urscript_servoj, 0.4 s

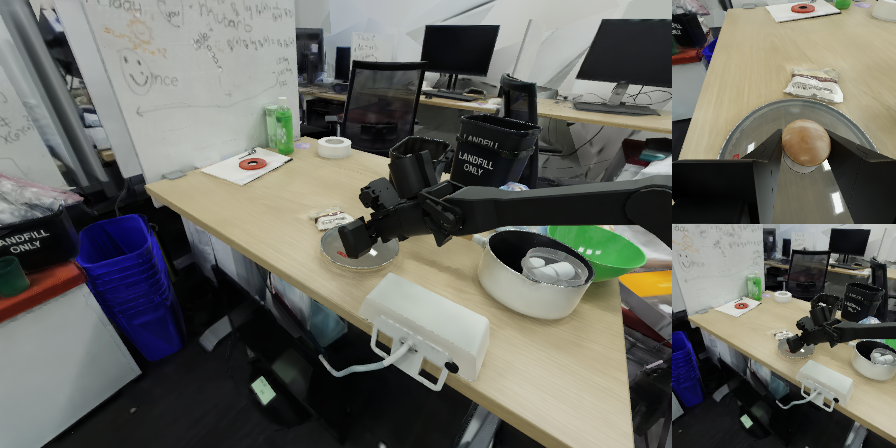R joints 18 154 127 -7 0 0, 667 218 58, 79 26 -56, 32 -95 0, 31. Camera 223 467 395, 77 -34 -54, -39 -92 2
servoj([0.3151, 2.6859, 2.2102, -0.1185, -0.0066, -0.0053])
rq_move(163)

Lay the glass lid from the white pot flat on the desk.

servoj([0.3141, 2.7094, 2.1888, -0.0741, -0.0108, -0.0133])
rq_move(255)
